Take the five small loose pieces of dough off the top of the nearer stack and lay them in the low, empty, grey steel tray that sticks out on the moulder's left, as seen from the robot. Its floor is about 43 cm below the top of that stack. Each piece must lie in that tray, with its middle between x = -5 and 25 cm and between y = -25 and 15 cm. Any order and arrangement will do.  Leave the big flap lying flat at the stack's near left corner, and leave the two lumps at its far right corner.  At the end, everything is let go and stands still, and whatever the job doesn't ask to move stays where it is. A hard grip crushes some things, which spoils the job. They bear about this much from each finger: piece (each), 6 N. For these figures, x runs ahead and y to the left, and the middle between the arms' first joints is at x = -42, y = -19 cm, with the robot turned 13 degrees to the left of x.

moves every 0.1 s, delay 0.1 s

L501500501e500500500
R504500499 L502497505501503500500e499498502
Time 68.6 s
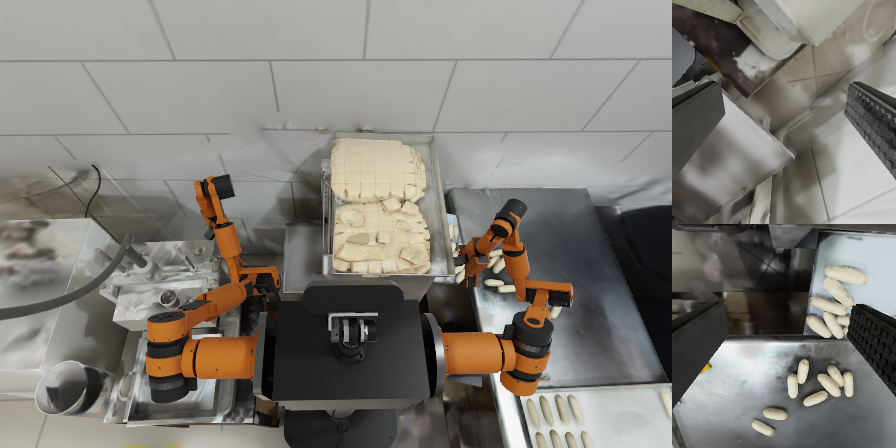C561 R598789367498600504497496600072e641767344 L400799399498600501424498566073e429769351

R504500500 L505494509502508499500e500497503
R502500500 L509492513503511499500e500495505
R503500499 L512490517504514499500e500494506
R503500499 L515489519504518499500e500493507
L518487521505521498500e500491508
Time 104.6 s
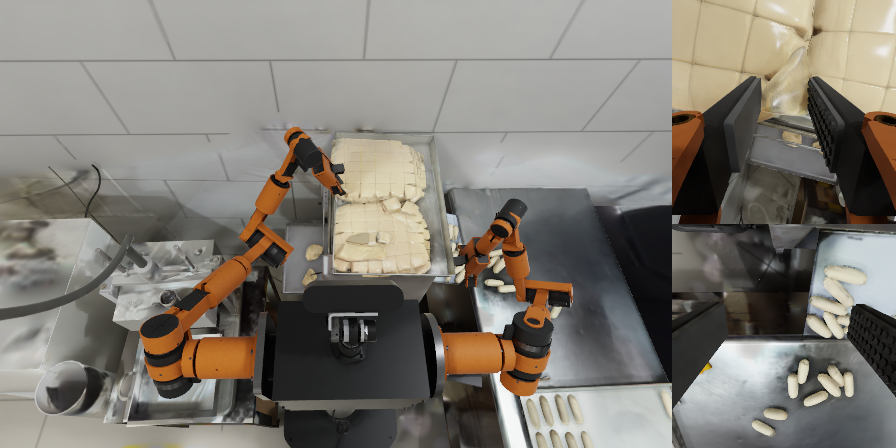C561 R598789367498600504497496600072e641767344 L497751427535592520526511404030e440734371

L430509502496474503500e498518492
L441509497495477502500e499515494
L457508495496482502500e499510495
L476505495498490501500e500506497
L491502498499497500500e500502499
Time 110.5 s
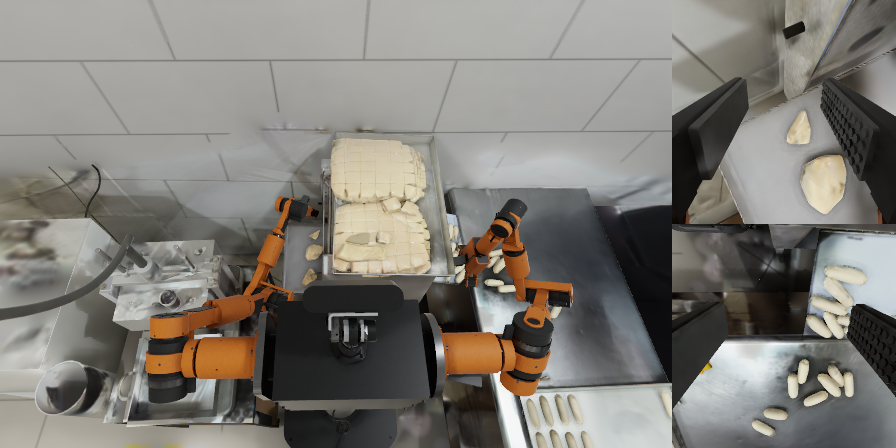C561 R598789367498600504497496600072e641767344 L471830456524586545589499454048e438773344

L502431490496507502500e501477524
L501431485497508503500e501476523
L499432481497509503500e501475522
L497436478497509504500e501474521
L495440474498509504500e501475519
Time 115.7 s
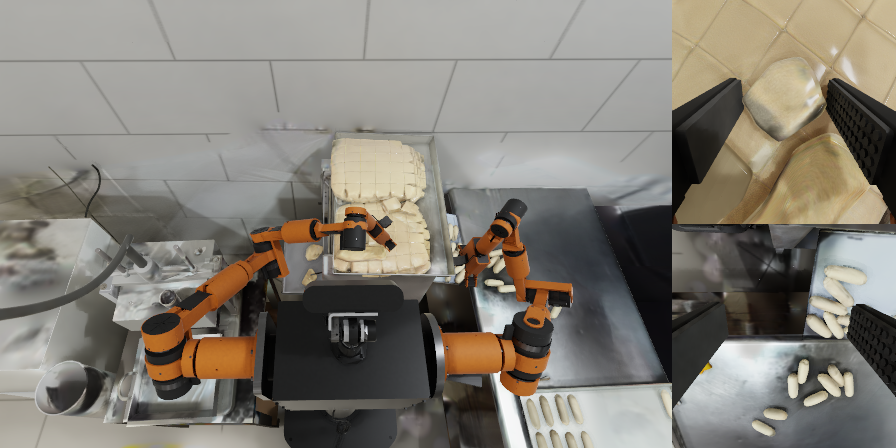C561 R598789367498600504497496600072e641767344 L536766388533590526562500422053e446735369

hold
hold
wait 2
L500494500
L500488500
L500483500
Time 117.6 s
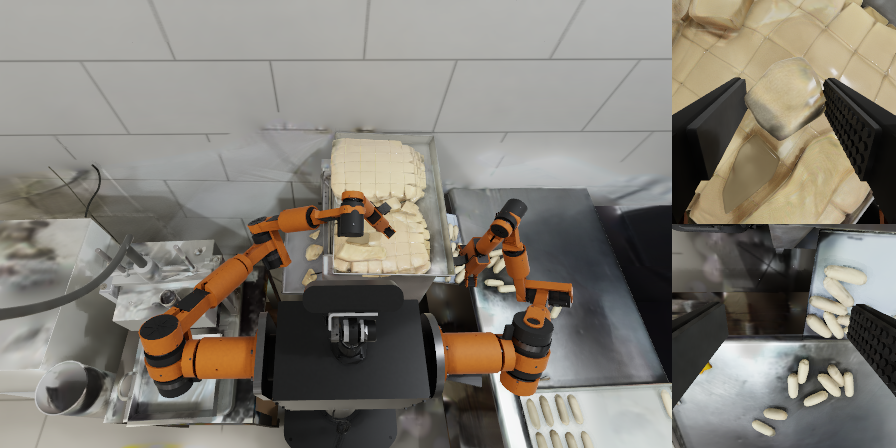C561 R598789367498600504497496600072e641767344 L534753392534590528562500422049e446726372

L452480555503494500500e493514498
L437486556502492501500e492517497
L425495552499491502500e492518496
L418506542496491503500e492518495
L418516529494491503500e493518494
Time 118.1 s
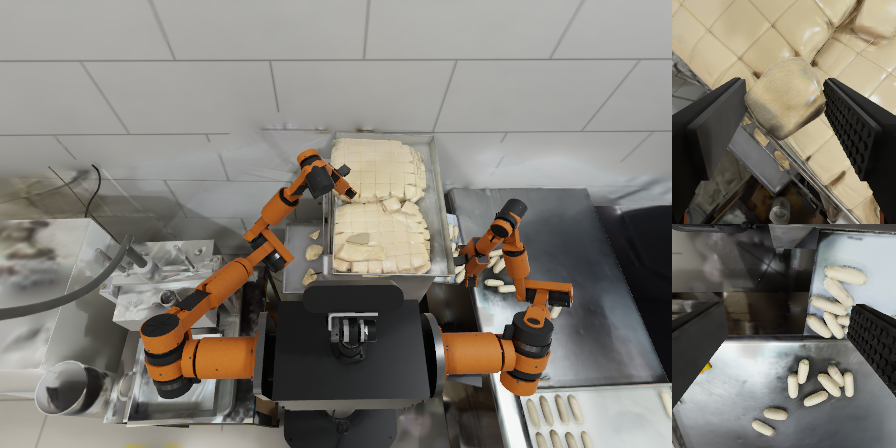C561 R598789367498600504497496600072e641767344 L501744421528589535571505430049e442735370

L423523516492492503500e494517494
L435524504491493503500e496514495
L453520498492495502500e497510496
L473513497495497501500e498506497
L490505499e500502499
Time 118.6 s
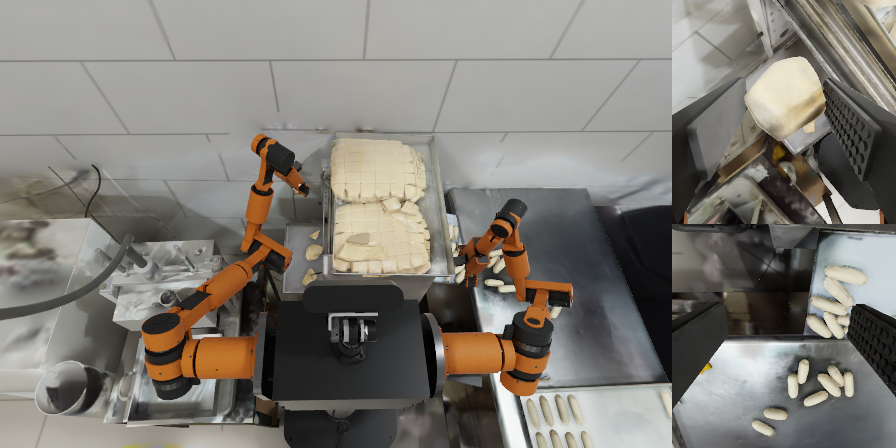C561 R598789367498600504497496600072e641767344 L467755426520595525579500438049e439742368

hold
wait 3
L501502502e500501499
L503508507500500498500e500504498
L505517513500499497500e499509496
L506527519500498496500e499513493
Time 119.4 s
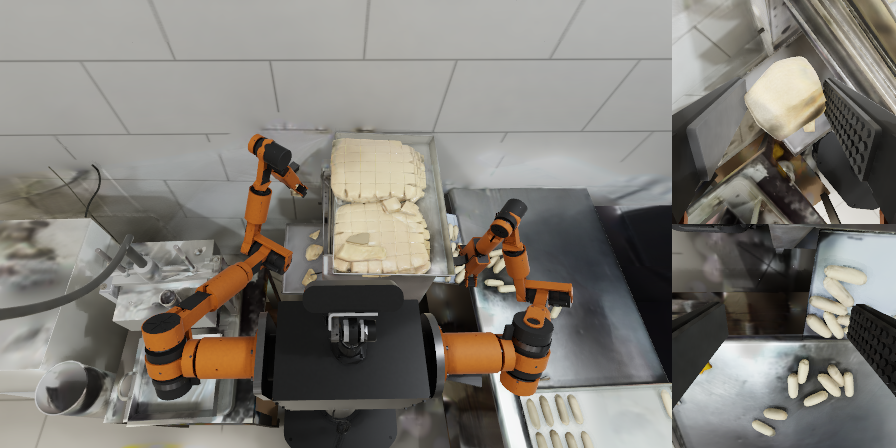C561 R598789367498600504497496600072e641767344 L466758428522594525579498439049e439744367

L506536525500497496500e500516491
L506545528500496496500e500518489
L504554529500496496500e499521487
L501563529500496496500e499522485
L497570527501496497500e500523483
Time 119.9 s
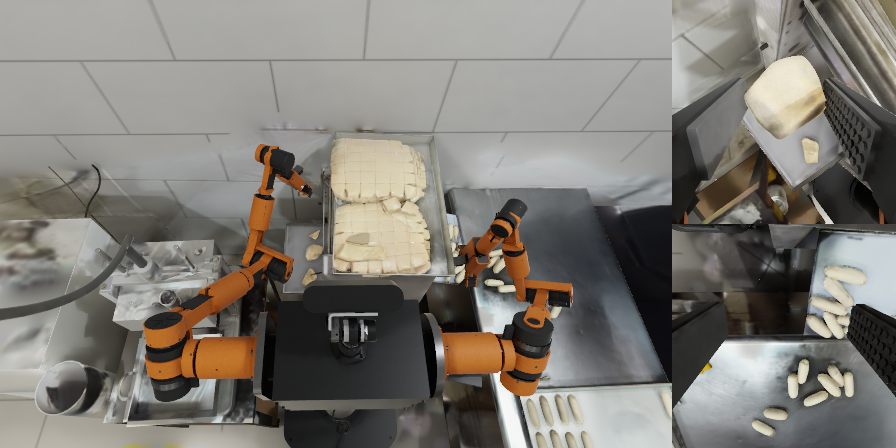C561 R598789367498600504497496600072e641767344 L469777441527592527582493443049e439752362

L494575523502496498500e500524481
L493581517501496499500e499524480
L491585510501497500500e499523480
L489584504502498501500e500522479
L488582496502498502500e500521478
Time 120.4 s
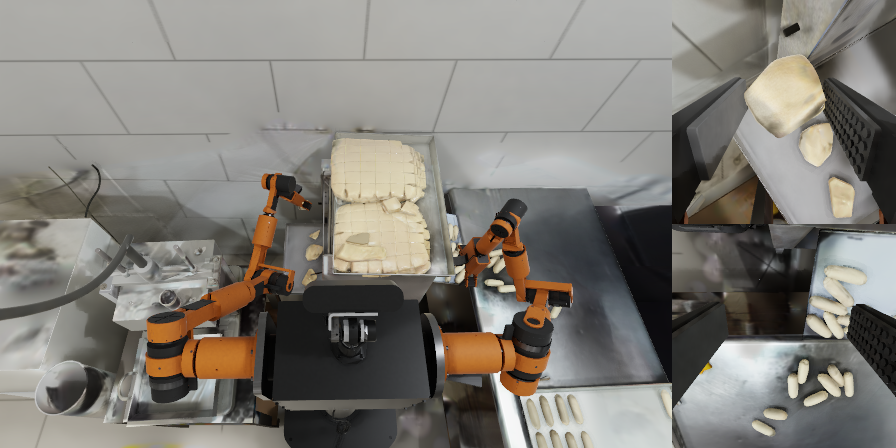C561 R598789367498600504497496600072e641767344 L465819453528591532585492448049e439764352

L489578490502499502500e500519479
L491571486502500502500e500516481
L492565482501500502500e500514483
L494554482501501502500e500511485
L495543483e500509488
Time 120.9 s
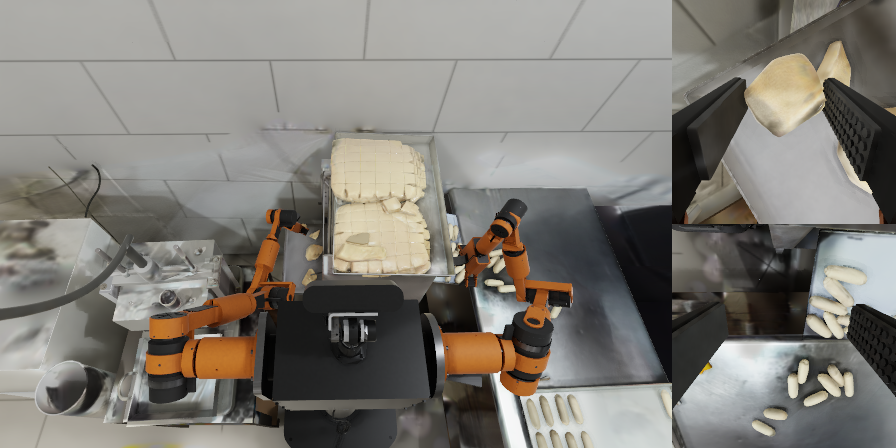C561 R598789367498600504497496600072e641767344 L460862447524590536586498449049e439774341

L497530487500500501500e500506491
L499517492e501504493
L499507496e501502496
hold
hold
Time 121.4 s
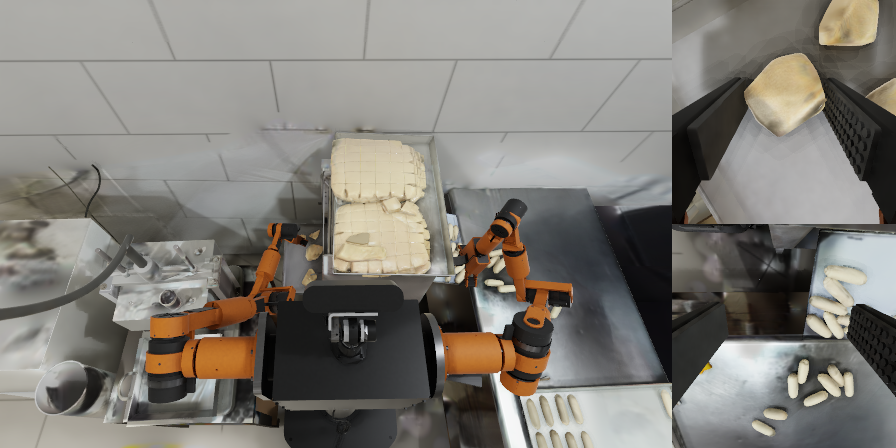C561 R598789367498600504497496600072e641767344 L458873442522591536586499448049e439777338

hold
hold
L500500500501500500516
L500500500501501501516
L501500500500501500512
Le492503500
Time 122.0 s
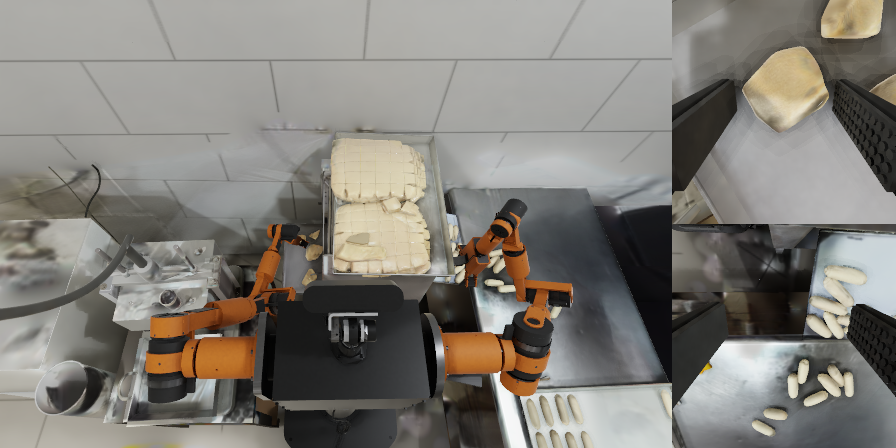C561 R598789367498600504497496600072e641767344 L458874442522591536585500448062e439777337

Le493504499
hold
hold
hold
L500497501e499500501
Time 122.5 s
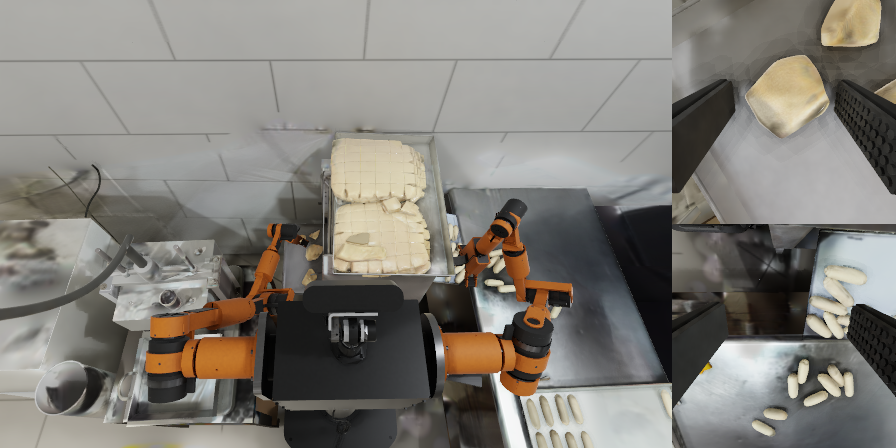C561 R598789367498600504497496600072e641767344 L458873443522590537585500448063e438778337

L501487505499499500500e500498504
L503474510e500495508
L505462515499500499500e500492511
L507451517499499498500e500489515
L509440517499499497500e500487517
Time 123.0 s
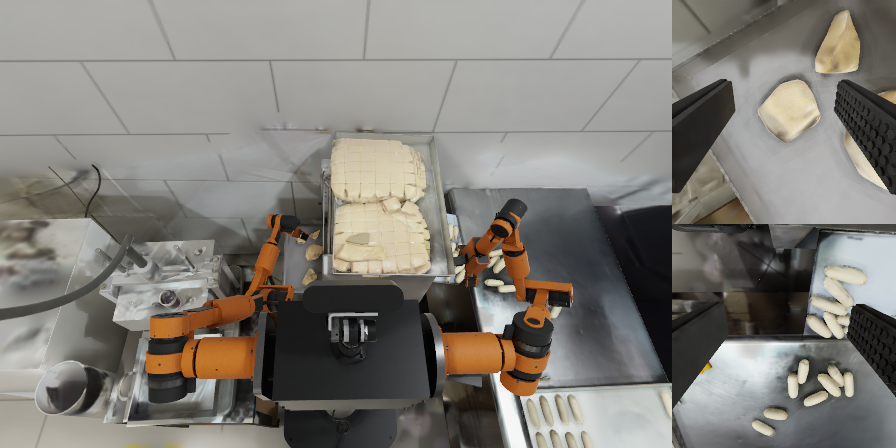C561 R598789367498600504497496600072e641767344 L459862446522591534586498449063e438775341

L511431514498500497500e500484520
L512424510498501498500e500481522
L512419505498502499500e500480522
L511417498498502499500e500478522
L510417492499503499500e501477520
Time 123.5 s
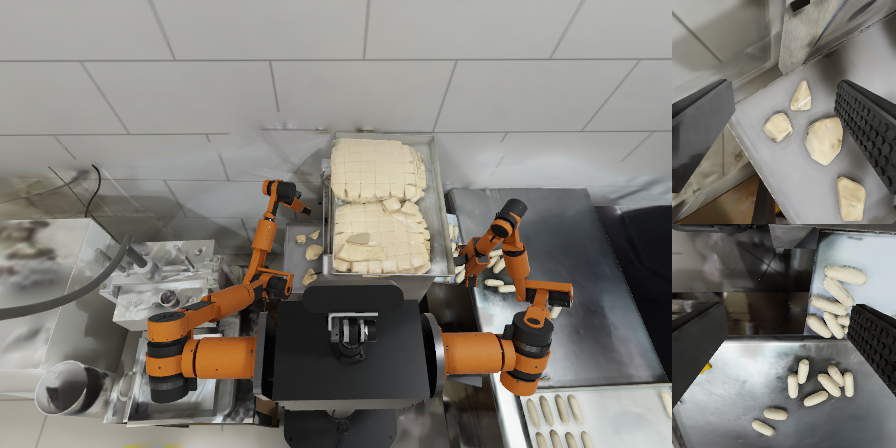C561 R598789367498600504497496600072e641767344 L464822451526592530585493448063e438766351

L509419485498504501500e501476520
L506423479498504502500e501475520
L503427475499504502500e501477517
L500435471499504503500e501478515
L497443471500504504500e501479513
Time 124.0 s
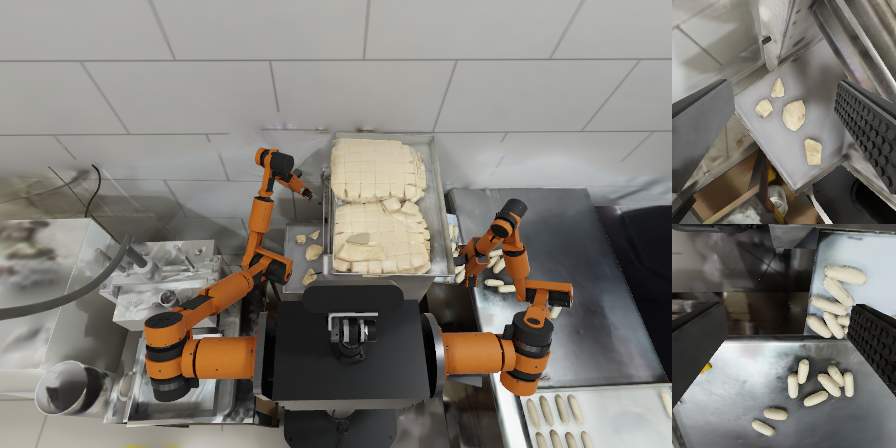C561 R598789367498600504497496600072e641767344 L467784442527593526583492444063e439754361

L495451471500504505500e500481512
L494461474500503505500e500483510
L493470479501503504500e500487507
L495479485501502503500e500491505
L497488491e500494503
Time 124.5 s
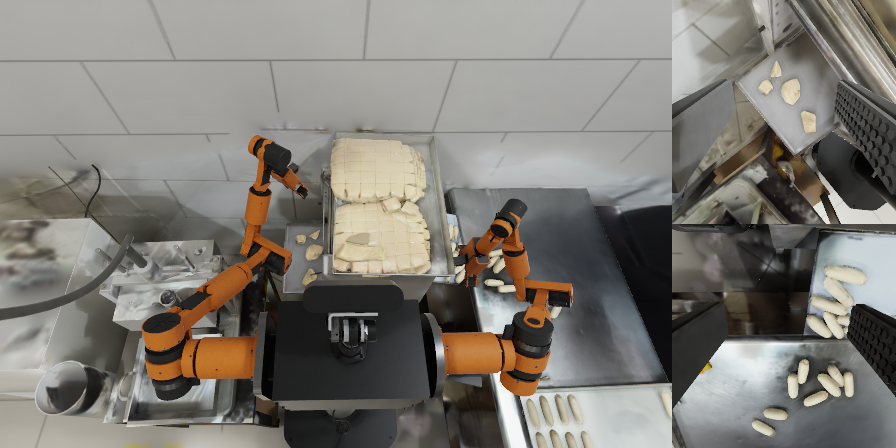C561 R598789367498600504497496600072e641767344 L465758428521595524579498439063e439744367

L499496496e500498501
hold
hold
hold
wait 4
L509499494500506501489
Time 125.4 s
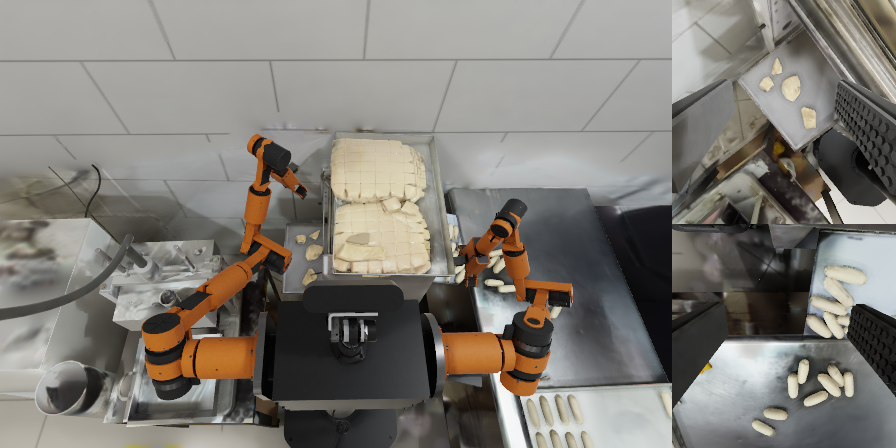C561 R598789367498600504497496600072e641767344 L464756426520595524579499439063e439743367

L518498487499511501489
L531496477499518501492
L541495470499524501500e500494504
L546495466499527500500e497492505
L550494464499529499500
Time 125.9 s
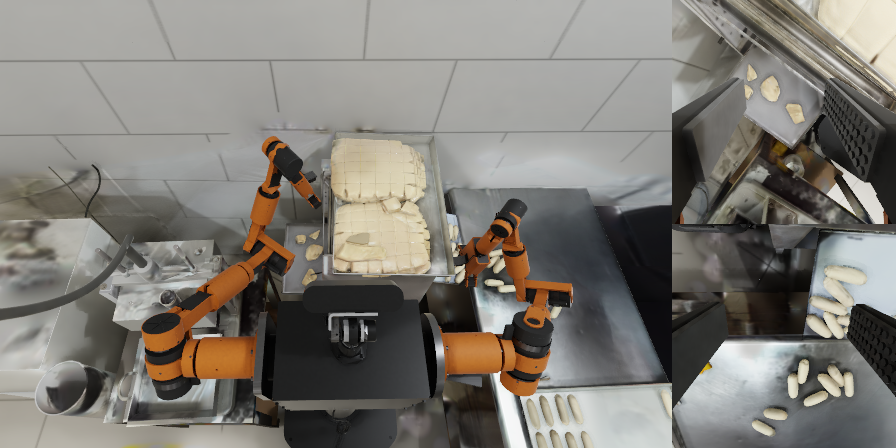C561 R598789367498600504497496600072e641767344 L481754414525596515555499417051e442741368

L549494464500529499500
L549493464501529498500e498486507
L548494464501528497500e497485508
L547494465501528496500
L538505472501522496500
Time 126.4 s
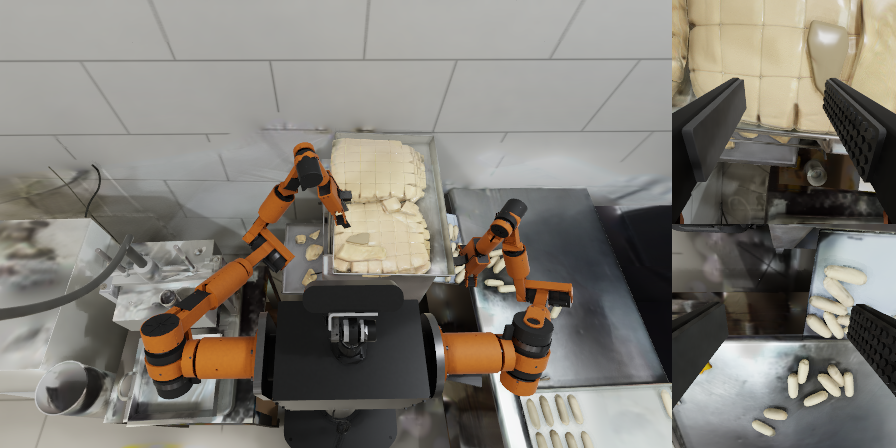C561 R598789367498600504497496600072e641767344 L507751396534594500504499400051e442735370

L529516480501516497500e494503502
L515519488500509498500e485503505
L503518497
L501510500
L500503500e495498503
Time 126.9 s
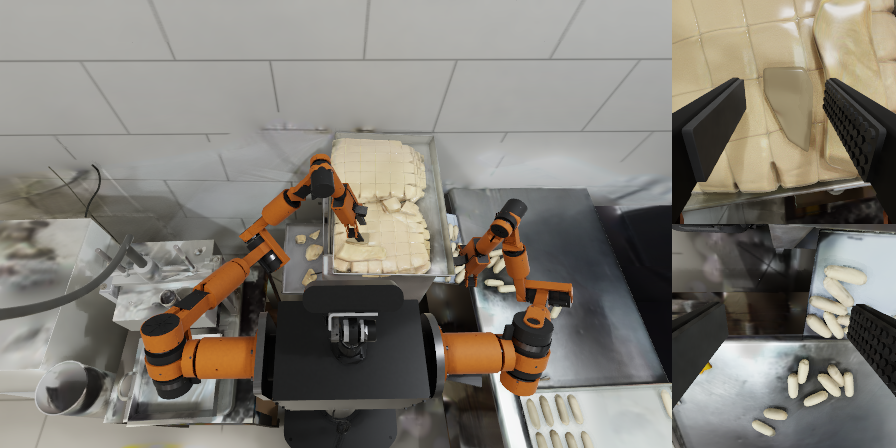C561 R598789367498600504497496600072e641767344 L518758388536593493484499401051e439736371

Le495497503
hold
hold
hold
L500504501501504500500
L500509502501507500500
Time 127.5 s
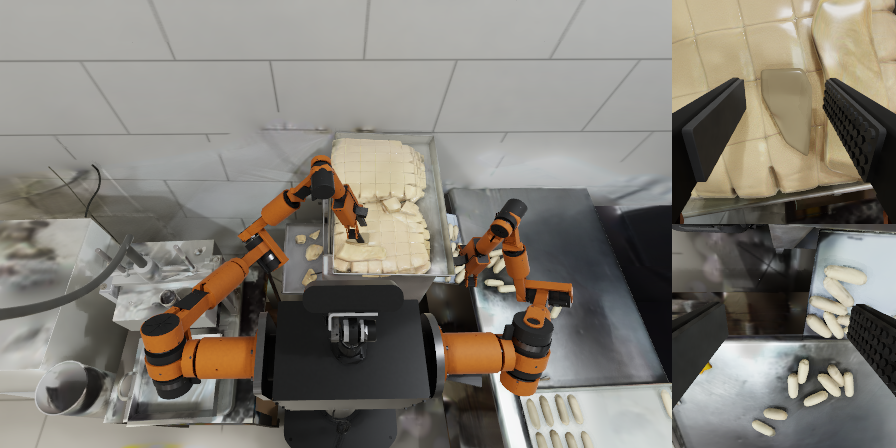C561 R598789367498600504497496600072e641767344 L518759388537593493483500401051e438736372

L500512501500504500500e483495507
L500514500e480495508
L499513501500500500491
L500510500500500500491
L500505500500500500493
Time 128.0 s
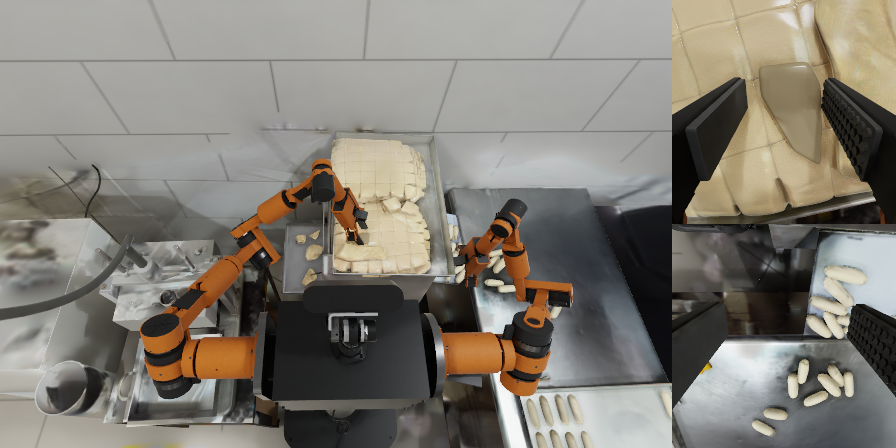C561 R598789367498600504497496600072e641767344 L518764389537593492477501403046e432735374

L500503500e491493505
L500502500500500500494e490491506
L499500501500500500494
L499500500500500500495
hold
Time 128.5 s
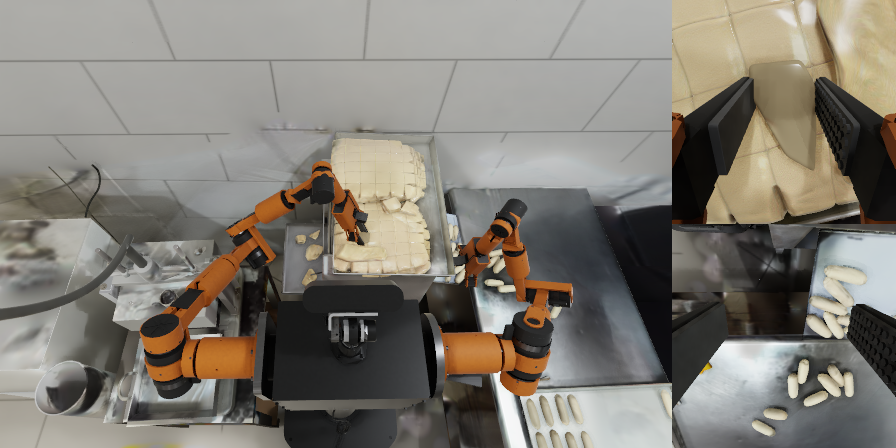C561 R598789367498600504497496600072e641767344 L519766388537593492476501403039e430734375

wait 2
L500494500500500500507
L500488500
L500482500
L500478500
L500480500
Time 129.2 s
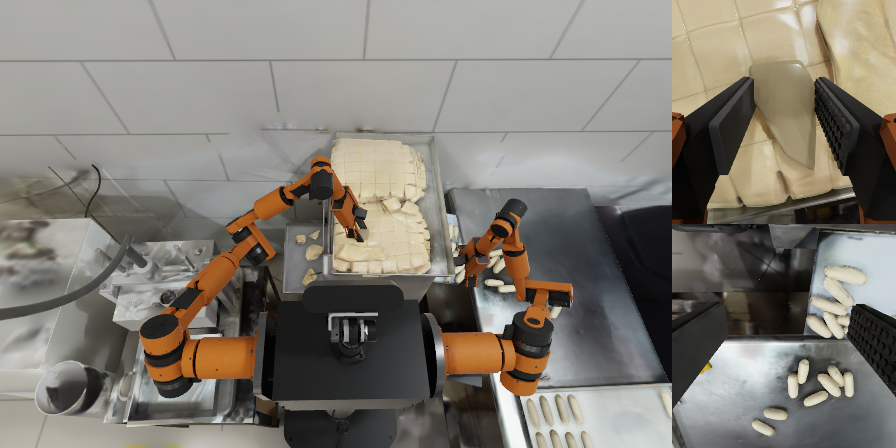C561 R598789367498600504497496600072e641767344 L518761389537593492477501403038e430731376

L501483500
L500491500
L500498500e497494502
Le497496502
hold
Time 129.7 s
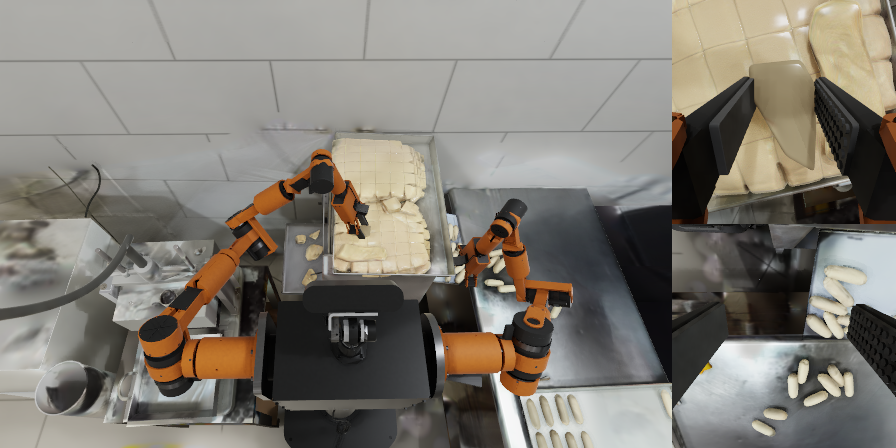C561 R598789367498600504497496600072e641767344 L518755388537593492476501403038e431726377

hold
hold
L499499503e500500500
L496496513503498500500e502503499
L492493525506495499500e503507497
L486491535507492499500e503511496
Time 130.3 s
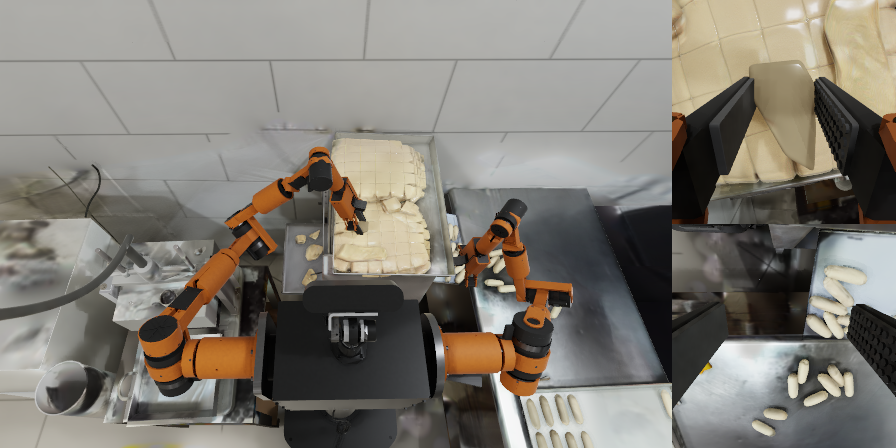C561 R598789367498600504497496600072e641767344 L516754394537593496480504402038e431726377

L478489542508490499500e505513495
L470489546508487499500e506515493
L462493546507484500500e507517492
L453497543505482501500e507517492
L448502535502481502500e507516491
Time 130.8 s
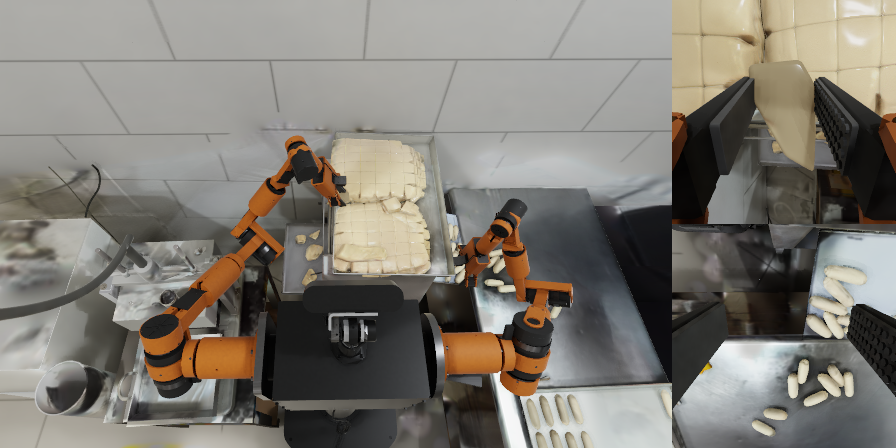C561 R598789367498600504497496600072e641767344 L500749417535592518504518402038e434733373

L445507527500481503500e508515491
L446510517498482503500e508515491
L450513509497483502500e506513491
L458514502496486502500e505512492
L468512499496489502500e504507495
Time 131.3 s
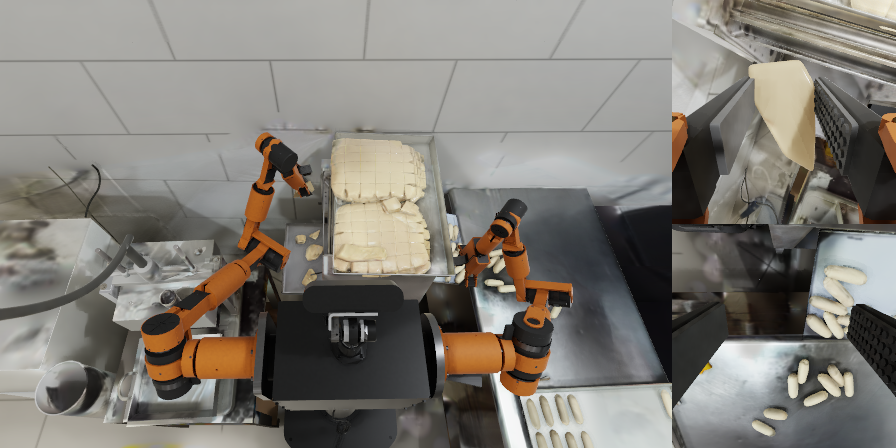C561 R598789367498600504497496600072e641767344 L471753427523594526535517408038e438741369

L483507499497494501500e503504497
L494502500e501501499
hold
hold
hold
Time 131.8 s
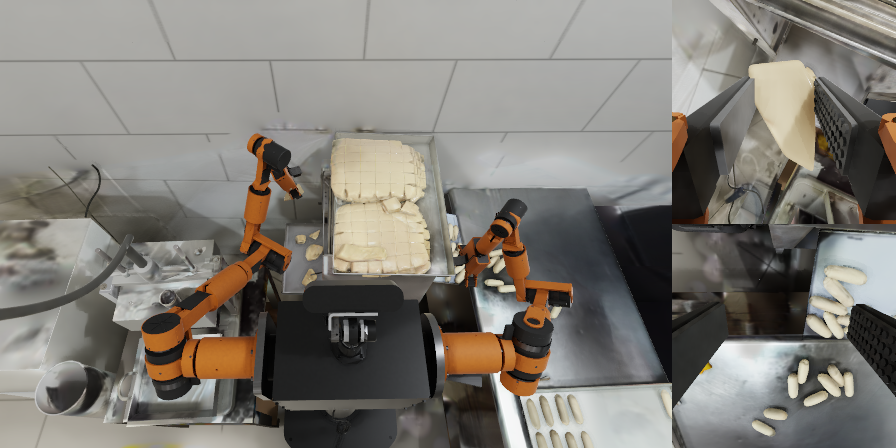C561 R598789367498600504497496600072e641767344 L464756426520595524542514411038e439743367

hold
L501505501500499499500e500504498
L505518505500499497500e500512494
L508536510499498495500e500522488
L509553513497496494500e500531482
L509568514497495493500e500537476
L507582512497494492500e499543468
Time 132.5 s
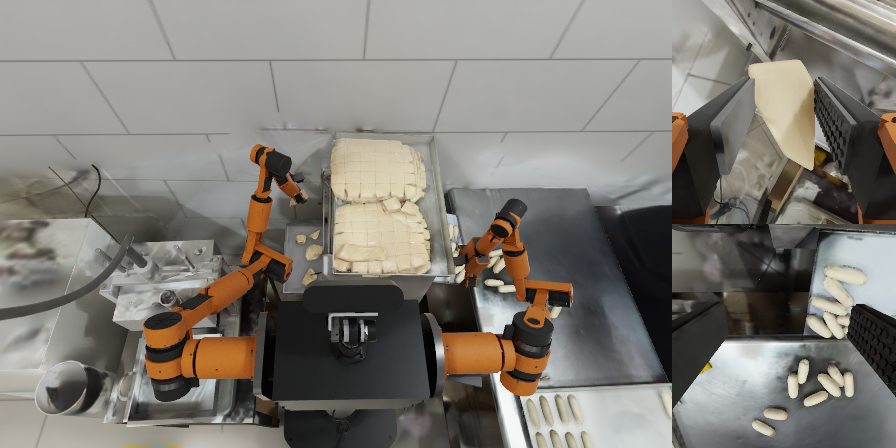C561 R598789367498600504497496600072e641767344 L468773431526593524547509412038e439754361

L503593507497492493500e499545462
L498602499497492495500e499545456
L493605490497492497500e500542453
L488607480497492498500e500539449
L486602473498493499500e500534449
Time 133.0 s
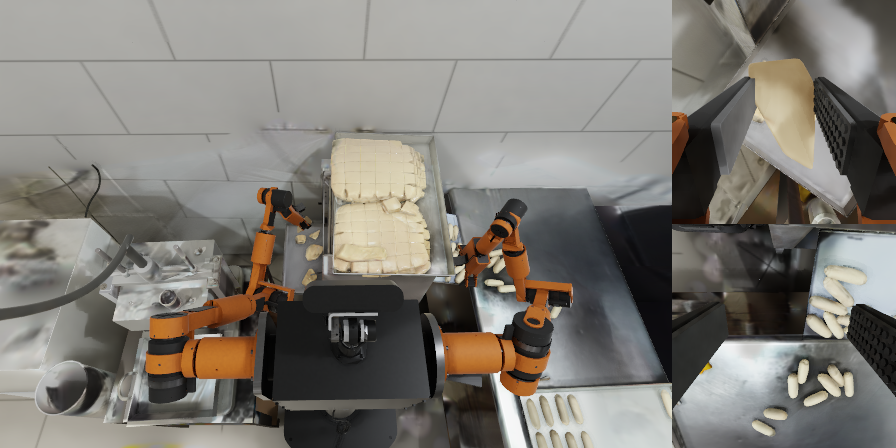C561 R598789367498600504497496600072e641767344 L467825432532591524559500420037e439776340

L484594466499493501500e500528450
L483582463499494502500e500522455
L485567464498496502500e499516463
L488548471499498502500e499510473
L493528482e500506483
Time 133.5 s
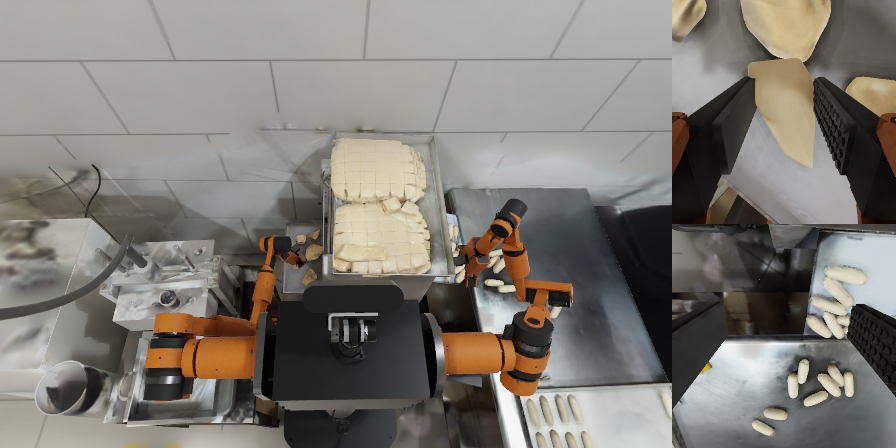C561 R598789367498600504497496600072e641767344 L459870414528593524567499426037e440788317

L498510492e500502494
L499502498
hold
hold
hold
L500500500500499500518
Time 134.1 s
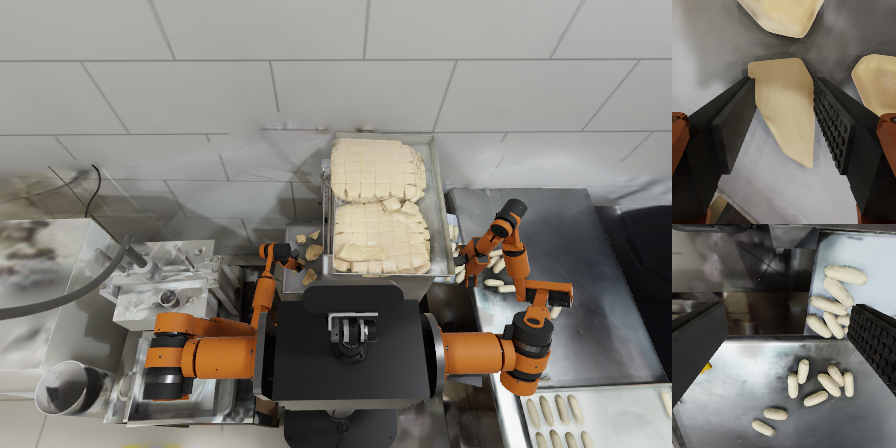C561 R598789367498600504497496600072e641767344 L459873412528592526568501426037e440789313

L501500500500499500518
L500500500500500500513e488504501
Le488504501
hold
hold
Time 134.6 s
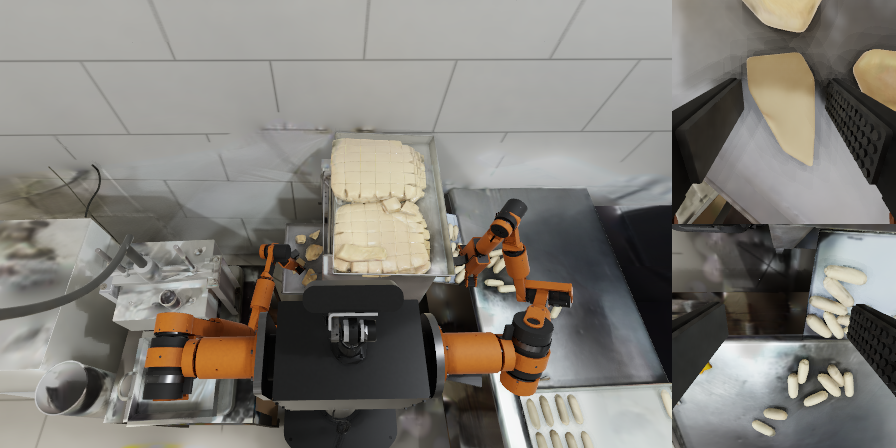C561 R598789367498600504497496600072e641767344 L458874412527593526568500427054e437790313

hold
hold
L503494504499499500500e498499505
L508477515499497499500e500495515
L514457527499494499500e502490526
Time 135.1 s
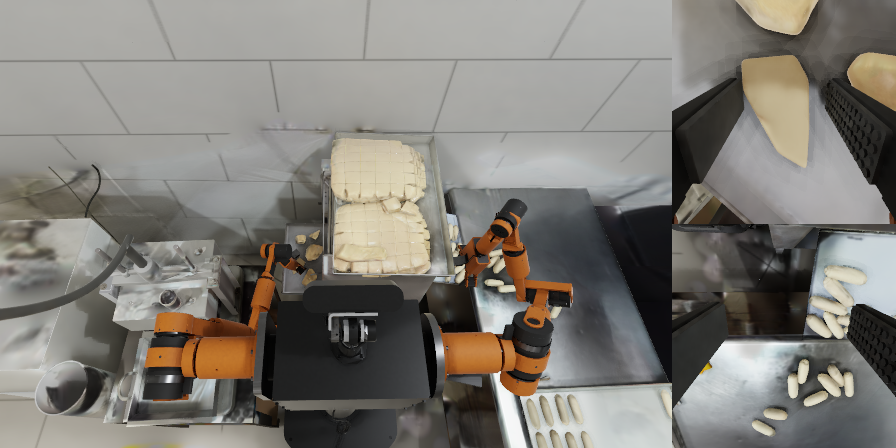C561 R598789367498600504497496600072e641767344 L459872412527593525569499427054e438789315

L517440534498491500500e503485535
L517428536498490501500e503481541
L516423534499489501500e504477541
L513423530501488502500e504476538
L509431522501489503500e503477533
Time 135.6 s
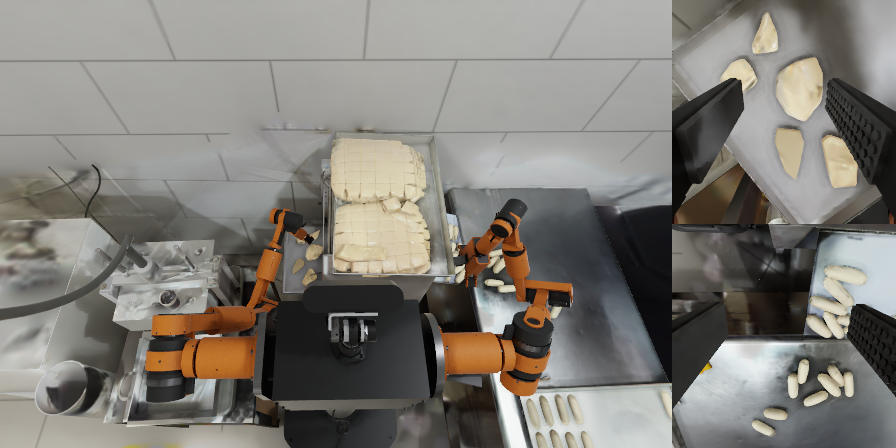C561 R598789367498600504497496600072e641767344 L467837429522594526582497443054e439781333

L505447514501491502500e503481525
L502467509501495501500e502488515
L501487504e500495506
L500498501
hold
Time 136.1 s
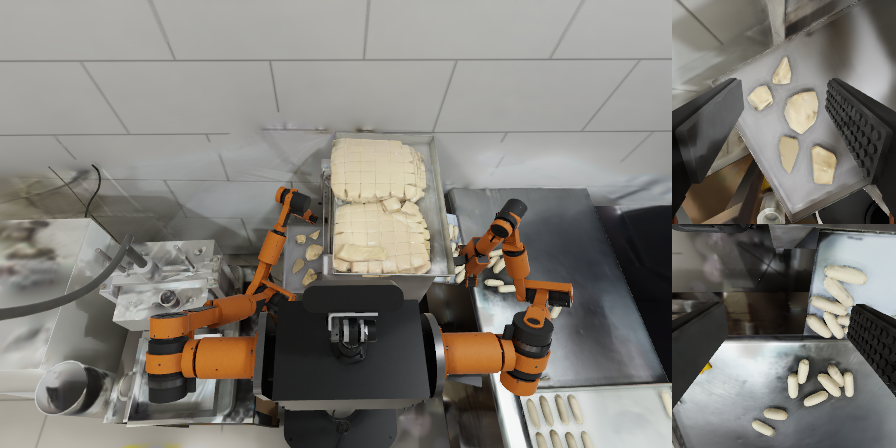C561 R598789367498600504497496600072e641767344 L469816436516594531588500452054e440773344

hold
hold
hold
hold
hold
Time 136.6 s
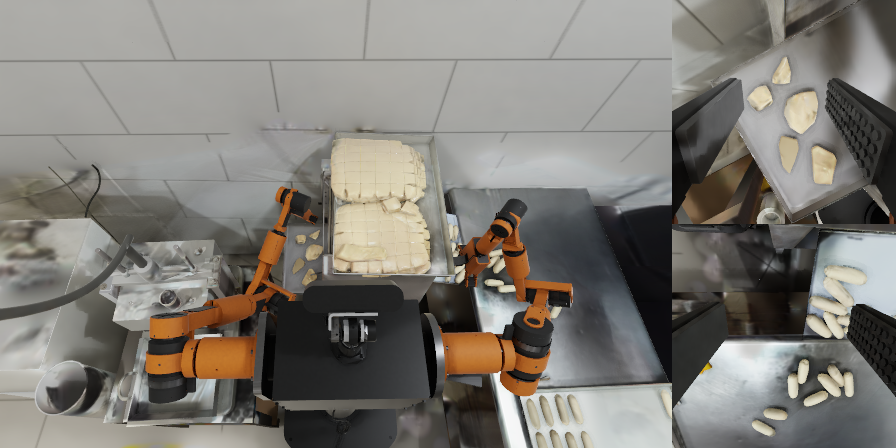C561 R598789367498600504497496600072e641767344 L469816436516594531588500452054e440773344

hold
hold
hold
hold
hold
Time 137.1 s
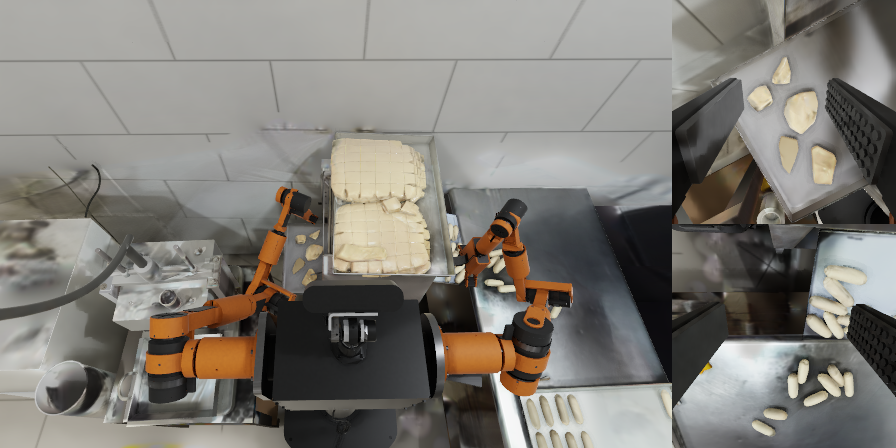C561 R598789367498600504497496600072e641767344 L469816436516594531588500452054e440773344

hold
hold
hold
hold
hold
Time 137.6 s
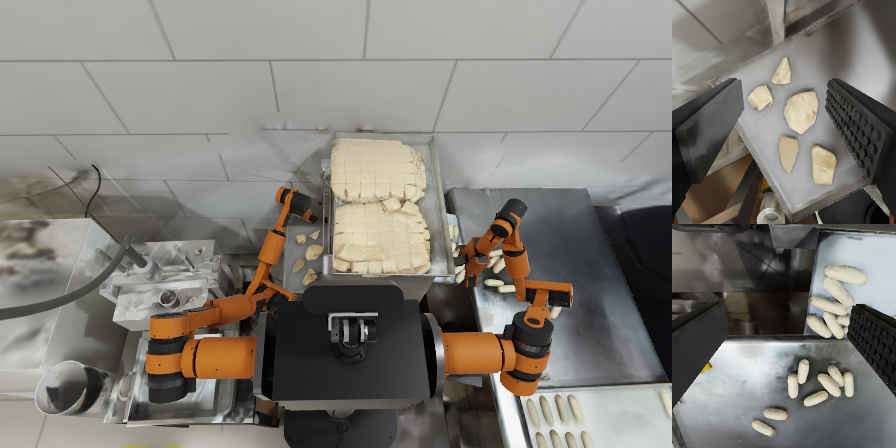C561 R598789367498600504497496600072e641767344 L469816436516594531588500452054e440773344

done
